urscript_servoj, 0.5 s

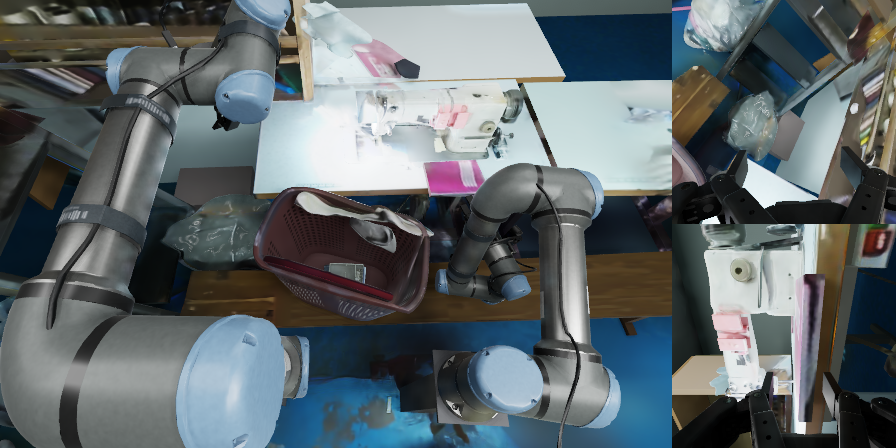R joints -96 -169 -118 106 115 89, 545 -365 22, 95 33 0, 0 0 -100, 48. L joints -88 -81 -97 -79 125 -129, 471 325 457, 16 58 -80, 68 52 52, 87. Camera -83 22 978, 48 3 -87, 5 -100 0
servoj([-1.6771, -2.9409, -2.0520, 1.8505, 2.0052, 1.5550]) # right
rq_move(115) # right
servoj([-1.5359, -1.4125, -1.6939, -1.3872, 2.1881, -2.2484]) # left
rq_move(1) # left

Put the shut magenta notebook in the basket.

servoj([-1.6552, -2.9505, -2.0069, 1.8158, 1.9821, 1.5534]) # right
rq_move(116) # right
rq_move(0) # left
